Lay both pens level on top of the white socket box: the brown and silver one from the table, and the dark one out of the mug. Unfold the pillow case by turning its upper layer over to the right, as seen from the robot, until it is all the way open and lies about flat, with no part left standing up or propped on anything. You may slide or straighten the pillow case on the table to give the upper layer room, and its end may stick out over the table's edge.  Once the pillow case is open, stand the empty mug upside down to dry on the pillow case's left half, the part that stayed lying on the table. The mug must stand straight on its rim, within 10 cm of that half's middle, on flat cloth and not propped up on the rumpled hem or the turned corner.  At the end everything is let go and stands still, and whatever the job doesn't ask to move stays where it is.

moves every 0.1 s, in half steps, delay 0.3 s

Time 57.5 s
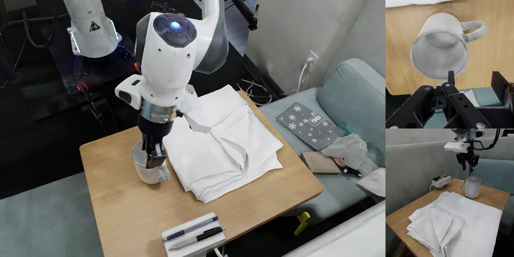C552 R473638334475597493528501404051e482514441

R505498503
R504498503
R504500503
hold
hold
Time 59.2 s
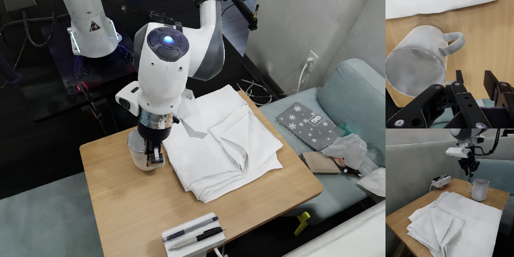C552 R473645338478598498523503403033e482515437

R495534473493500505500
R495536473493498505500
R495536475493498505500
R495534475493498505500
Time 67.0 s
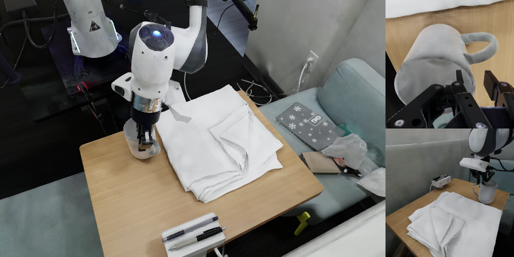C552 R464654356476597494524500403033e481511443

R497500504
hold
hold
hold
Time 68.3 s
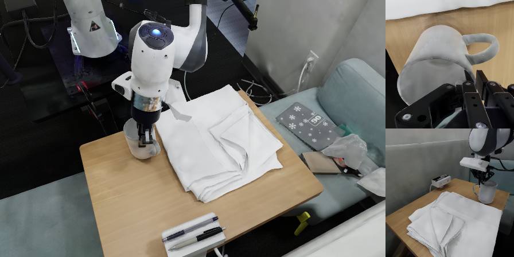C552 R464654356477597494524500403009e481510444

R498500498502500502493
hold
hold
R499500496
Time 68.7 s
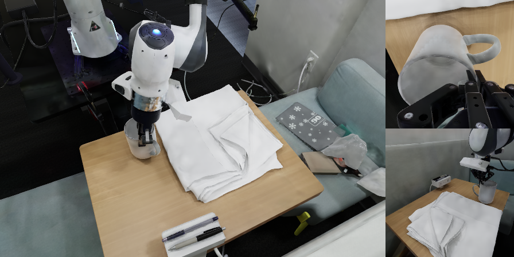C552 R464654356477597494525500403007e481510444

R501500494
R504456493498492500493
R505412493498480500493
R533398486498468498493
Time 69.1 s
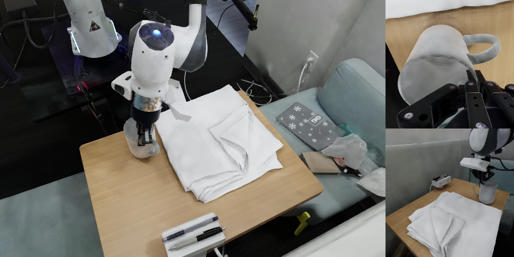C552 R464654357476597495525501403007e480510444

R561404492501458494493
R585440494506454491493
R592470488507454493493
R583488482507460493493
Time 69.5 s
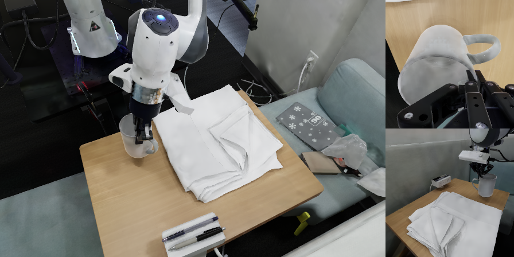C552 R465643352473596490534499406007e479507449

R585496472505460495493e492494470
R590502467505458495493
R586502466505462495493
R592500459504460493493
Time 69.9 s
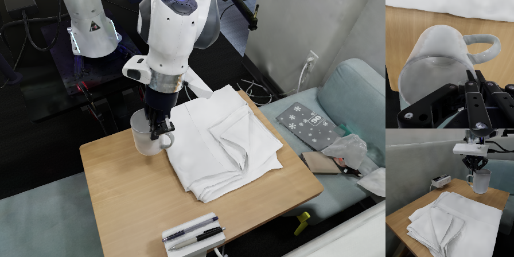C552 R477638350476596486552500415007e477504451

R594500455503458495493
R588500458503460495493
R590502457501460496493
R592504455500458498493
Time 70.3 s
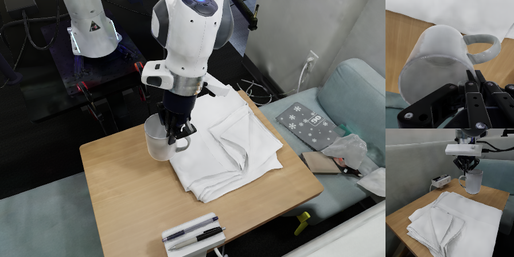C552 R489638347479596483567501425007e477505448

R588506458500460498493
R590508457500460498493
R594508455502458498493
R588508458502460498493
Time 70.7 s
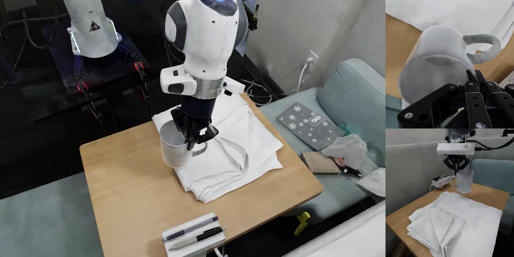C552 R501637342484597481579501439007e478507444

R590508457502460498493
R594508457502458498493
R589508463502460498493
R593508461502460498493
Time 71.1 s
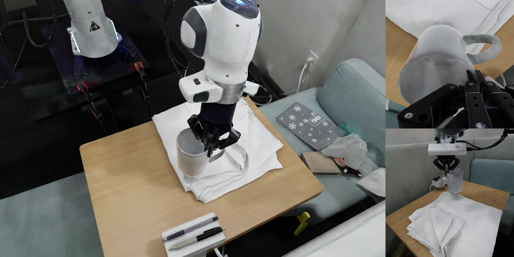C552 R513637336488597478589501454007e480510441

R596508460502458500493
R591508461502460500493
R594508459502460498493e505540444
R598508458502458498493e504544440
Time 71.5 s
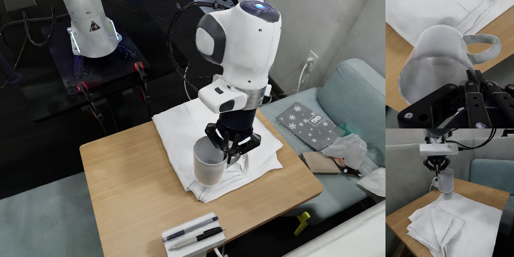C552 R524637331492597476596501471007e481514436

R591508461502460498493
R592518459502460498493
R589526463502462498493
R584534468502464498493
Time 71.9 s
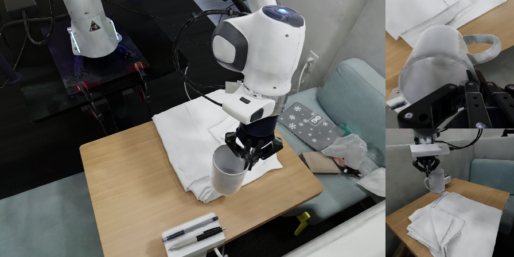C552 R536637327496597475599501489007e483519431

R566530474502472498493
R551536479502478498493
R540536485502482498493
R533536490503486496493
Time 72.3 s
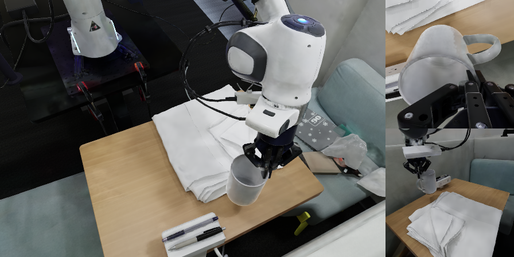C552 R546639322500597475600502505007e483525425

R528534491503488496493
R526530493503488496493
R526526493503488496493
R527524495503490495493
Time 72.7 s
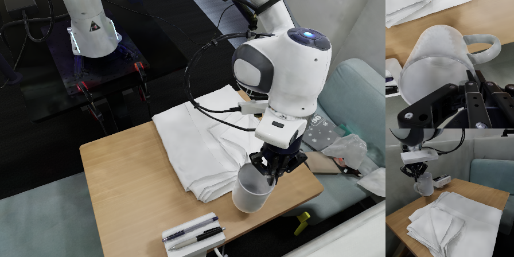C552 R550644320500597475599503511007e484531422

R527522495503490495493
R525520497503490495493
R523516496503492495493
R521512498501494494493
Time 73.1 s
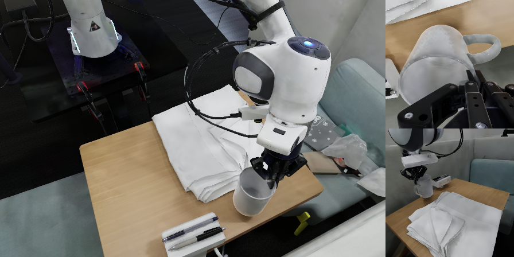C552 R551647320501597475599503514007e485534420

R519508498501494494493
R518506500501494494493
R518504500501494494493
R518504500501494494493
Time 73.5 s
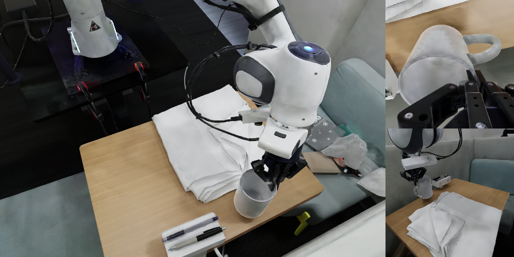C552 R551649319501597475599503515007e485536419

R516504499501496494493
R511504496
R507504497
R504502499
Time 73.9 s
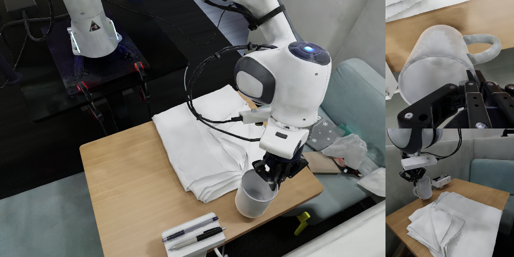C552 R553649319502597476599502516007e485536419

hold
hold
hold
hold
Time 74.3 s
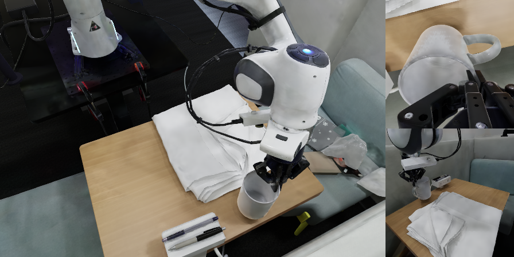C552 R553649319504597476598500517007e484536418

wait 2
R497508504
R497516504
R497520505
R497520505
R497520504
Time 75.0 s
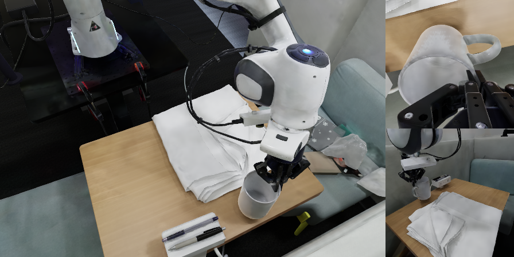C552 R554650319504597476599500517007e484537418

R498518502
R498516502
R498514500
R500510500
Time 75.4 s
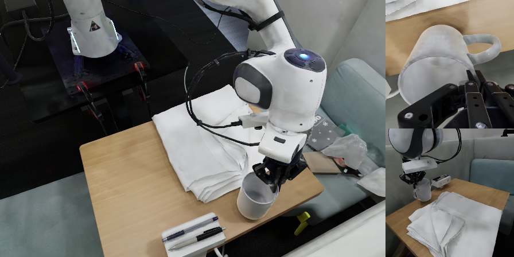C552 R554653320504597476599500517007e485538418

R500506498
R500504498
R500504498
R500504498
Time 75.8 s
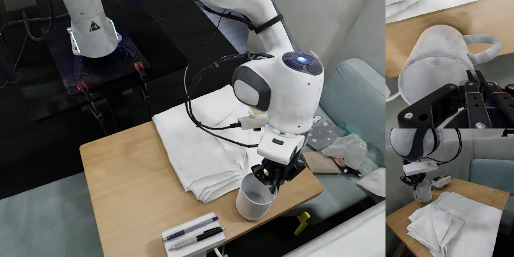C552 R553654320504597476599500517007e485539418

R500504498
R500504498
R500504498
R498504500
R498504500
R498504500
R498506500
R498508500
R498508502500500502525
R498508502500500502525
R498508502500500502524
R498506502502500502515
R498504502502500502507
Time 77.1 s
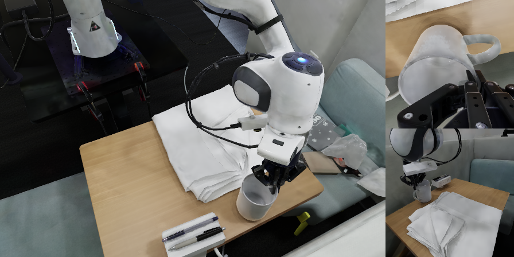C552 R554654319504597476599500517012e485539418

R497502504
R497502504
R497500504
R497500504
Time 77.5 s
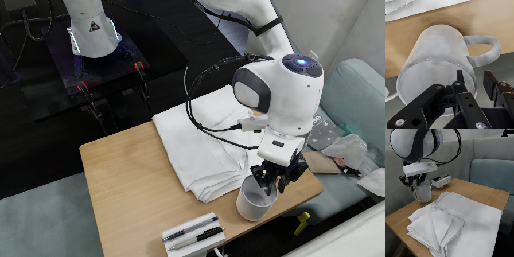C552 R554655319504597476598500517031e485540418

R497500504
R497500504
hold
R498454502
R498408500
R489396526504500501517
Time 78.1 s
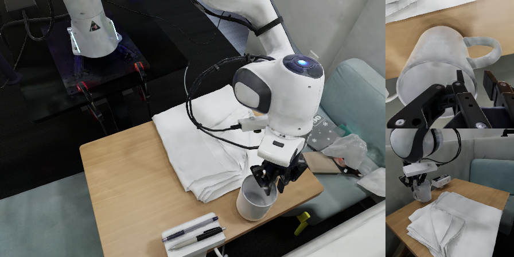C552 R554656320504597476598501517031e485540418

R479398557508500502517
R466428591514500503532
R454456611515498505523
R445480622517498505532
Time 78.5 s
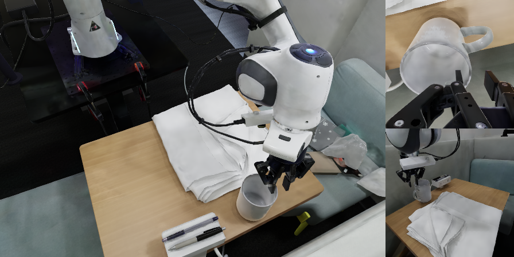C552 R555647319504597476598500518038e484536419

R439492623517498505523
R441496615517498505515
R443504611518496503511
R448512610518496503505
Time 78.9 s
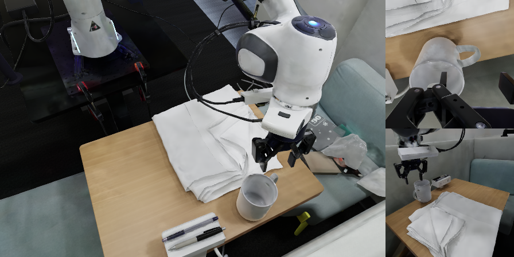C552 R553641330503598483599500517073e483526424

R452518609516498501500
R460512588515498499500e473448515
R466510577511498498500e475454511
R471506564509498496500
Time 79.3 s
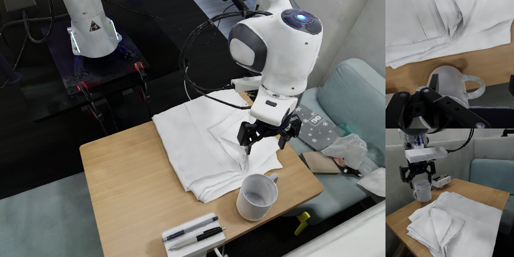C552 R547644343500599490598502518088e482519428

R473506556507498497500
R474504548505498497500
R476502540505498497500
R479500535
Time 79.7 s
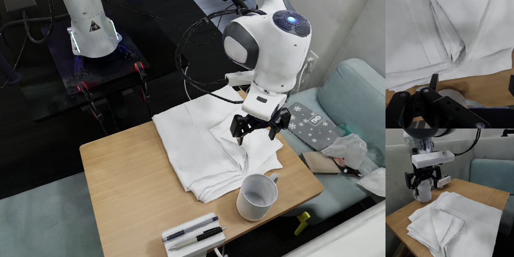C552 R544647353498600496598503519088e481517430

R481498533
R482498531503500495500
R482498531
R484498531
